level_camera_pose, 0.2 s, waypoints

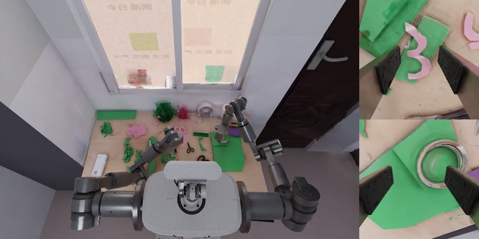R 246 1192 632, 0 100 -1, 52 1 86, 64. L -83 1240 537, 0 100 1, 75 -1 66, 46. Camera 1276, -2 84 55, 100 3 0
R561798408500600499552501586064 L479810384500600501575499566046

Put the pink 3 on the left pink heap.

R561798408500600499553501585064 L479812384500600500576500565047
